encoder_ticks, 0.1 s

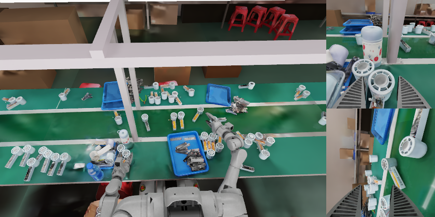R joints -65 -8 28 -106 117 -40 -54, 663 -301 153, 88 29 -38, -36 -12 -93, 64. L joints 126 21 -25 -145 -34 30 1, 412 331 58, 88 -5 -47, -4 -100 3, 75. Camera -121 78 1242, 63 -2 -78, -2 -100 1
1306,1957,2366,838,3378,1597,1432,64,3484,2282,1767,398,1662,2386,2058,75

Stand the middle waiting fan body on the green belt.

1306,1957,2366,838,3378,1597,1432,65,3482,2283,1768,398,1661,2389,2059,68
